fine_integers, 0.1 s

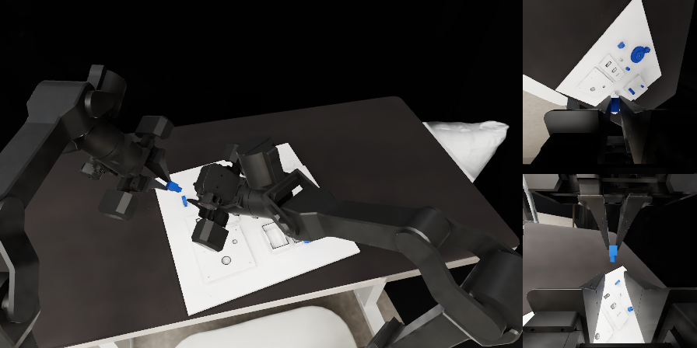R 344 10 186, 61 69 -39, 79 -50 36, 28. L 367 65 202, 12 -45 -89, 79 -50 35, 9. Camera -122 -4 708, 67 -16 -72, -23 -97 0
34397,1022,18606,-19755,-14168,-15723,2803,36683,6492,20222,23741,12190,-1444,917

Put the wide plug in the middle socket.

38627,-4344,16237,-22632,-11675,-14775,2778,36683,6492,20222,23741,12190,-1444,173
